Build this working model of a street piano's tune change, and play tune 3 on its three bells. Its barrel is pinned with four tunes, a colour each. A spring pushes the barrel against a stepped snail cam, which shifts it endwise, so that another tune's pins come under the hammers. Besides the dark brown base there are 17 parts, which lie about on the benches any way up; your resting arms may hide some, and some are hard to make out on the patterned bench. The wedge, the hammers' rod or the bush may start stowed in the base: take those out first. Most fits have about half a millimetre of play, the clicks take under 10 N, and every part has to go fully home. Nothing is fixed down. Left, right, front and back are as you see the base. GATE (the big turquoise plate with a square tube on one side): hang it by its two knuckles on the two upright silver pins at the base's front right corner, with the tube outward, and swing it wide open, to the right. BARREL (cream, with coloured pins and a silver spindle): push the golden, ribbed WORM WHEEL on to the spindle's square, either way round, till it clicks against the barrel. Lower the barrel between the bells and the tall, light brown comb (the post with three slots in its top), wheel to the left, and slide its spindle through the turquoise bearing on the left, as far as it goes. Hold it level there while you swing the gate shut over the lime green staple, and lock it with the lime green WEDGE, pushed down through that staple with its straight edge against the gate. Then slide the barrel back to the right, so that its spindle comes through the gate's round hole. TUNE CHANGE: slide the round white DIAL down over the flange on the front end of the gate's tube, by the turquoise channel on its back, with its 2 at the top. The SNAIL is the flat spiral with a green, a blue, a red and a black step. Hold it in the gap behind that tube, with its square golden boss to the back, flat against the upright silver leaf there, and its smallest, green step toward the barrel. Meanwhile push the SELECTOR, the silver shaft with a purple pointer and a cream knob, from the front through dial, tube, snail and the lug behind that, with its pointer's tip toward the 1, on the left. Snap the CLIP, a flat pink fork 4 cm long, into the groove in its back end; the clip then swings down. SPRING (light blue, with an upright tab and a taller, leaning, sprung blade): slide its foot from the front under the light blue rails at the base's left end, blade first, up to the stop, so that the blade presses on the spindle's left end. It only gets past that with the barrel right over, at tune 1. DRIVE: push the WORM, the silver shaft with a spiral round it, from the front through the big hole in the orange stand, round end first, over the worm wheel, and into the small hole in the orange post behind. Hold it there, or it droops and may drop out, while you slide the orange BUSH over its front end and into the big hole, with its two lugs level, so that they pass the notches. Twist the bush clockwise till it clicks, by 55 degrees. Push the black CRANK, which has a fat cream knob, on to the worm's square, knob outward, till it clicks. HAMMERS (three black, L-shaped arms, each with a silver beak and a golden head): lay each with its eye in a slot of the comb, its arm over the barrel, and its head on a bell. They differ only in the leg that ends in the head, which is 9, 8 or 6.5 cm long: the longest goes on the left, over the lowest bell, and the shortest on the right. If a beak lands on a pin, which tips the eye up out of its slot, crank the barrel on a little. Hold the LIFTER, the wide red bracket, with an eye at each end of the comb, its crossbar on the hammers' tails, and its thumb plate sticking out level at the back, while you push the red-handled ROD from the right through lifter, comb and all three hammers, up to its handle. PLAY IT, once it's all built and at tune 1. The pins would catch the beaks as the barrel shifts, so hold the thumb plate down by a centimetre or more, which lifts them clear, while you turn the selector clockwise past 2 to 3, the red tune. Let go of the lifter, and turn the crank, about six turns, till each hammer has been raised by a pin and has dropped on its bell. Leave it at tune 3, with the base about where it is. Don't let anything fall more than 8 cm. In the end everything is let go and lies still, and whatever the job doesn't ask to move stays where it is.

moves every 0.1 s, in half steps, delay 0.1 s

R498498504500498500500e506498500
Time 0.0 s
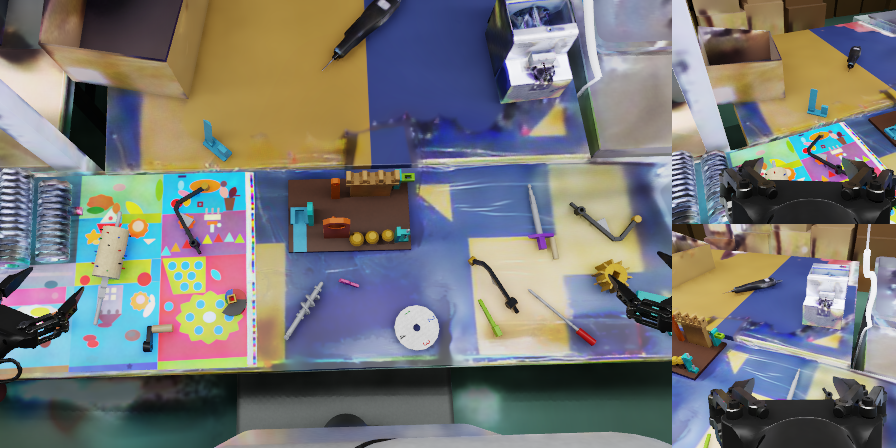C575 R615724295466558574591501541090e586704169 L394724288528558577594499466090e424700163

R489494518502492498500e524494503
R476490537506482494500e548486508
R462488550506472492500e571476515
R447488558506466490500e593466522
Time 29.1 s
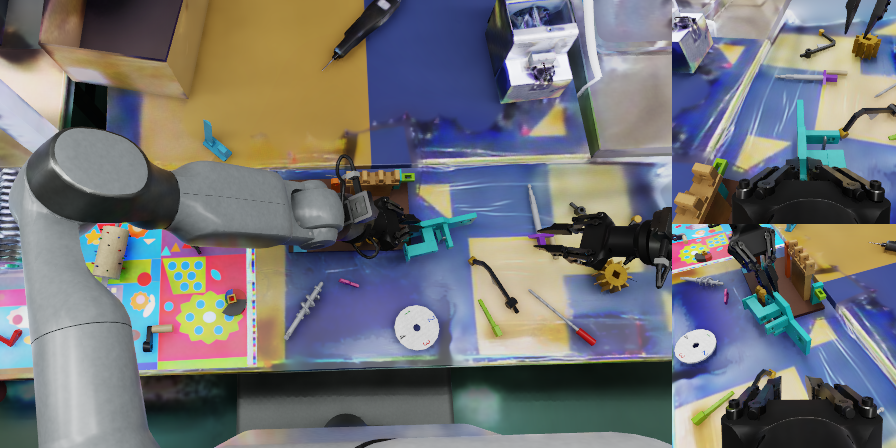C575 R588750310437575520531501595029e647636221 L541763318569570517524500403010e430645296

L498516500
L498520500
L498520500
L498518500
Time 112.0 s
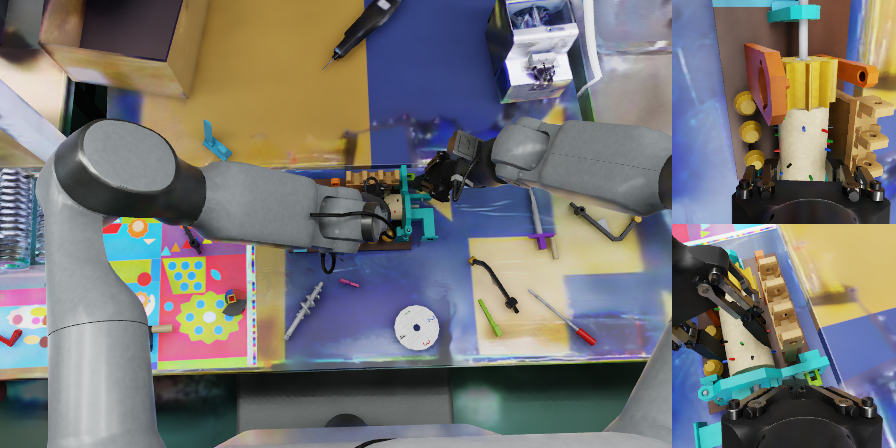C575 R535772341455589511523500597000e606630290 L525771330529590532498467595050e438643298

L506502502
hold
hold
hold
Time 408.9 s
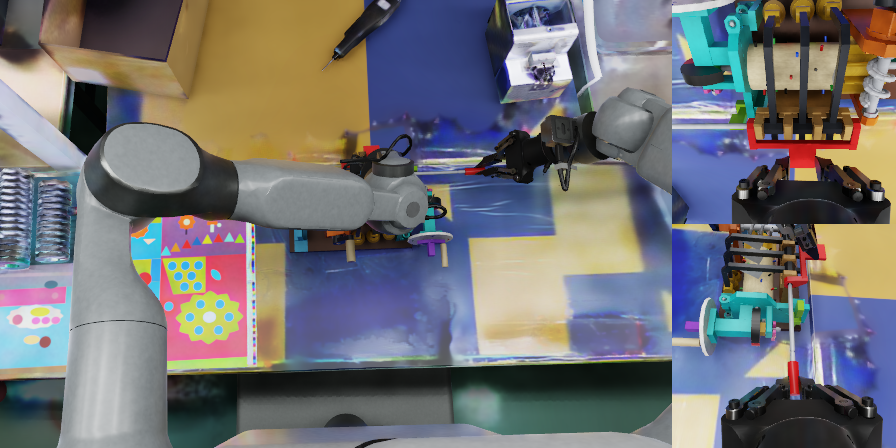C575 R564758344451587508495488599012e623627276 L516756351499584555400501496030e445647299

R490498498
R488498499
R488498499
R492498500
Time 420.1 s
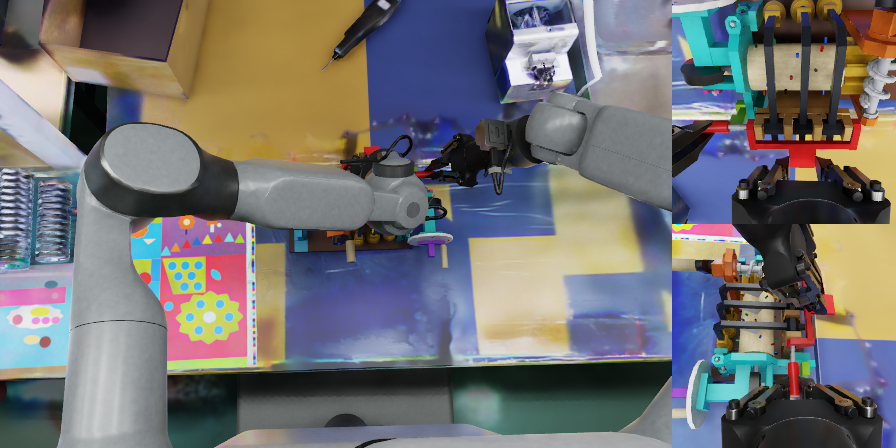C575 R541758343452587506496490599012e615626283 L516756351499584554400501496030e445647299

R496496502482500501490
R496496504482500499490
R496496504498500500490
R496496504514500501490
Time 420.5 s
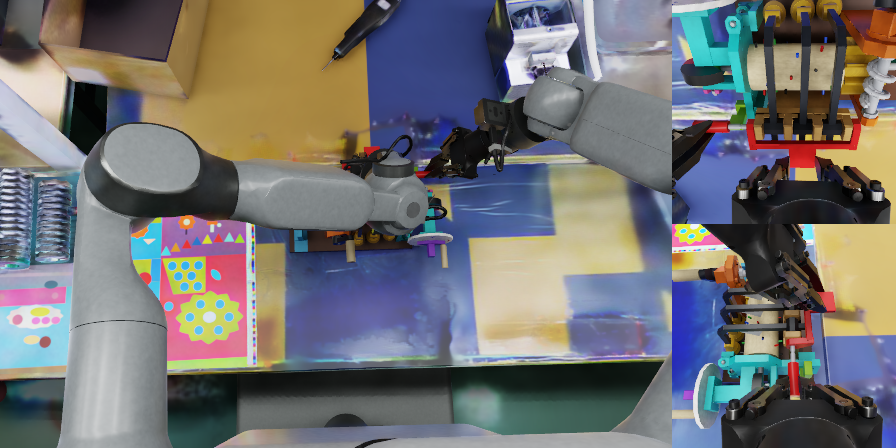C575 R541758343452588496495502600012e611628286 L516756351499584554400501496030e445647299

R498494500518500503490
R498494500518500503490
R498494500518500503490
R498494500518502503490
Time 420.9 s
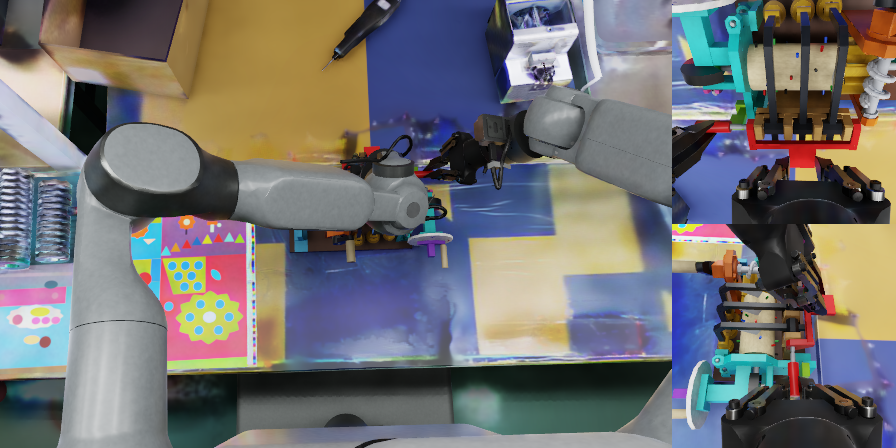C575 R540758343452587506495490599012e615627283 L516756351499584554400501496030e445647299

R498496500518502503490
R500496500518500503490
R500496500502500502490
R500496498488502499490
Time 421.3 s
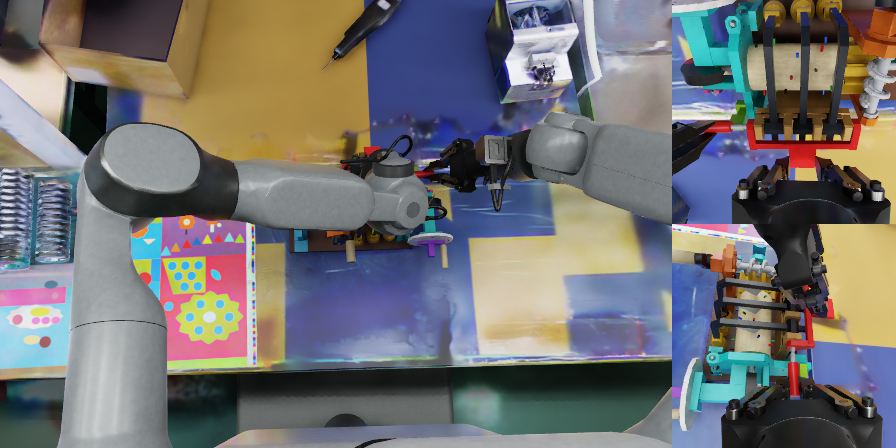C575 R540758343451586516495479598012e618627280 L516756351499584554400501496030e445647299

R500498502484500499490
R500498502482500499490
R500498502482500499490
R500498502482500499490
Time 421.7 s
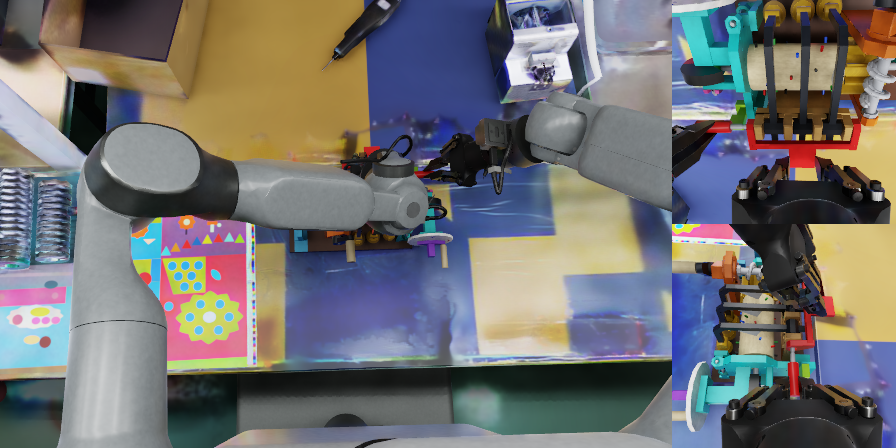C575 R540758343451587506496491599012e615627283 L516756351499584554400501496030e445647299

R500498502484500499490
R500498504484500499490
R500500504498500500490
R500500504512500501490
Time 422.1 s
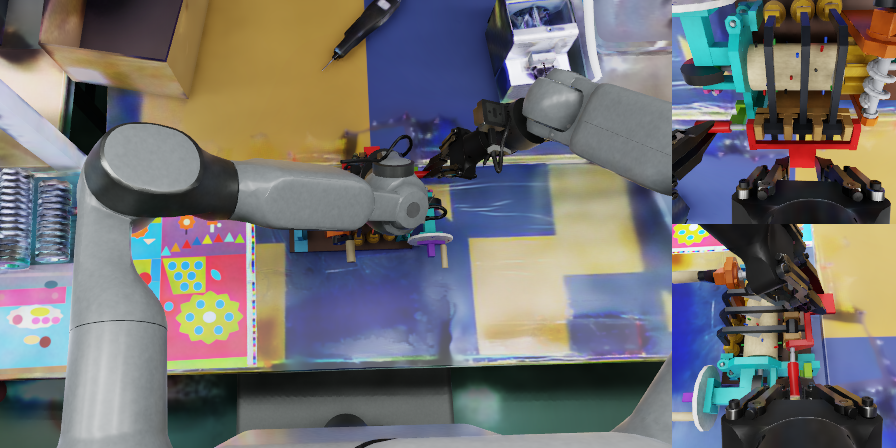C575 R540758343452588497496501600012e612628286 L516756351499584554400501496030e445647299

R502498502518500501490
R502498502518502501490
R502498500510502500490
hold
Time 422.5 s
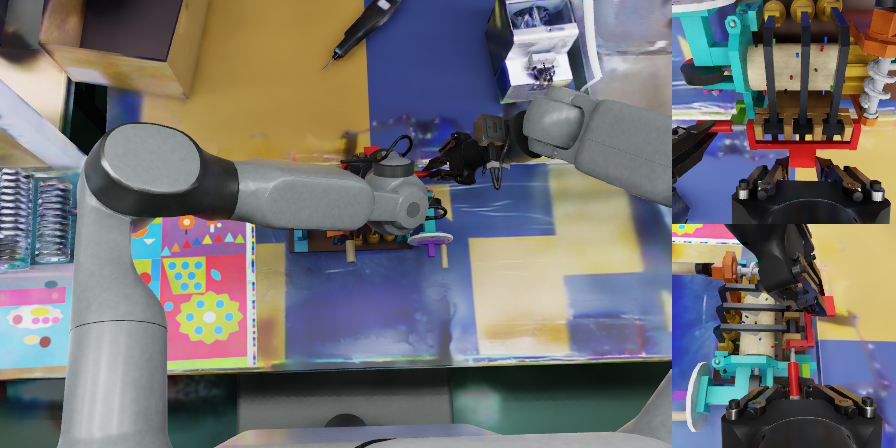C575 R540758343452587506495491599012e615627284 L516756351499584554400501496030e445647299

hold
hold
hold
hold
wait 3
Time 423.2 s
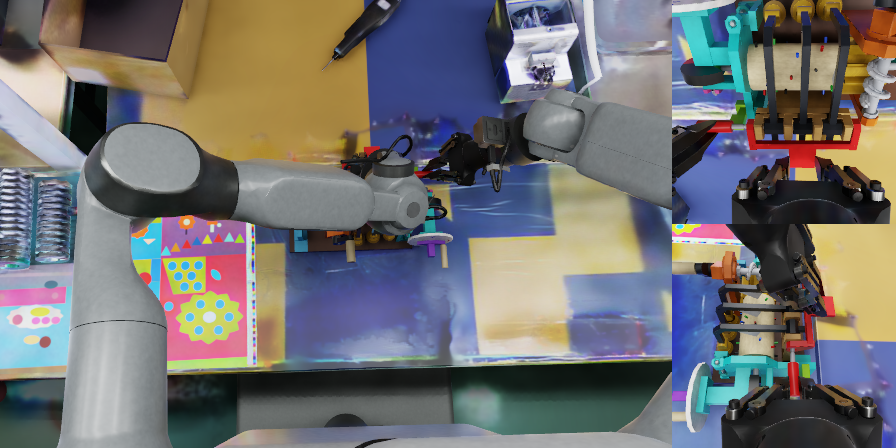C575 R540758343452587506496490599012e615627283 L516756351499584554400501496030e445647299

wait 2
R496500502510500500490
R490500502518500501490
R486498497502500502490
R482498497486498501490
